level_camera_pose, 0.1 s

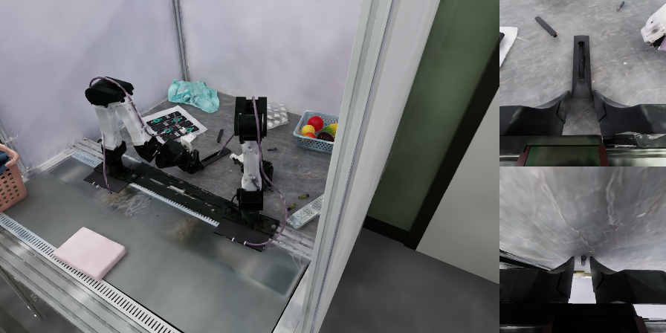R 57 890 965, 13 98 -15, 71 2 70, 31. L -223 882 1092, 66 38 65, 70 1 -72, 54. Camera 902, 0 64 77, 100 0 0
R514723491513598485571502570031 L444721523566538565570501428054

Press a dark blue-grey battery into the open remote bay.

R514723492512598487571500570031
